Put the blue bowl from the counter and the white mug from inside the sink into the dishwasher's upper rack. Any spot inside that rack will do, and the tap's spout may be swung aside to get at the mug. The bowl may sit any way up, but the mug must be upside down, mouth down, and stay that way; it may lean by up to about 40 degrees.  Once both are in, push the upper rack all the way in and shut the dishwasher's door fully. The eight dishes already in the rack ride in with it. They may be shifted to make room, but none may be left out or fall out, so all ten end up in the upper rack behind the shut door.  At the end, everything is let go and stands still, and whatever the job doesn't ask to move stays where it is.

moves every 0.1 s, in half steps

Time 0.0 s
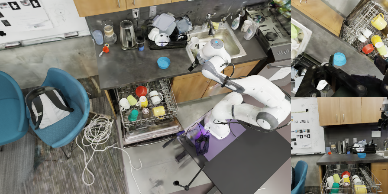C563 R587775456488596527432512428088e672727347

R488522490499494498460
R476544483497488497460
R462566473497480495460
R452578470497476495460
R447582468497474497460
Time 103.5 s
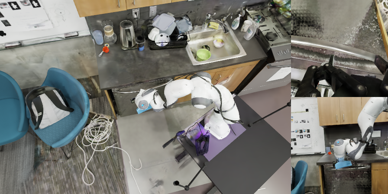C563 R485862438486580559409512461088e583736385

R507500498
R501502504
R496504505
R495504505
R493504504
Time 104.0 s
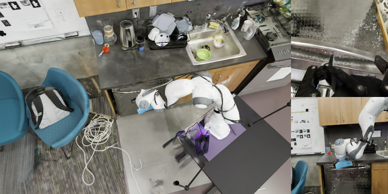C563 R486861438486580559408512463088e584735385

R493504504
R493504504
R493504504
R493504504
R493502504
R493502504
R493502504
R493500502
R495500503
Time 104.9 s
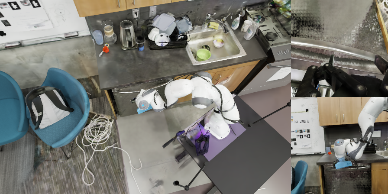C563 R485862438486580559408512463088e583736385

hold
hold
hold
hold
hold
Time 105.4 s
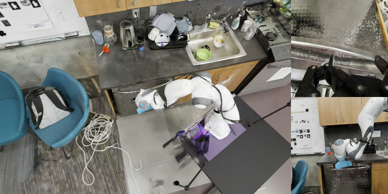C563 R485862439486580559408512463088e583736385

hold
hold
hold
hold
hold
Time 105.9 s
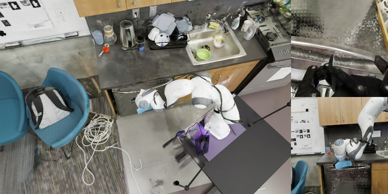C563 R485862439486580559408512463088e583736385

hold
hold
hold
hold
hold
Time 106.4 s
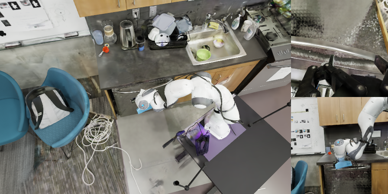C563 R485862439486580559408512463088e583736385

done
